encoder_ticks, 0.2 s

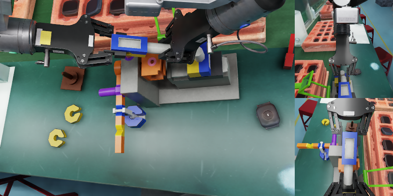R joints 79 62 -93 -110 51 19 47, 347 -45 223, -4 74 -67, 100 6 1, 18. L joints -86 68 102 -117 -64 11 -36, 342 28 264, 5 -86 -52, -100 -6 0, 28. Camera 149 -197 696, 21 34 -92, 8 -94 -34
2944,2755,995,799,2629,2262,2584,18,1073,2817,3209,712,1325,2178,1636,28

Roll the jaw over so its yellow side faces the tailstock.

2944,2755,995,799,2629,2263,2585,34,1074,2815,3211,715,1326,2176,1637,10
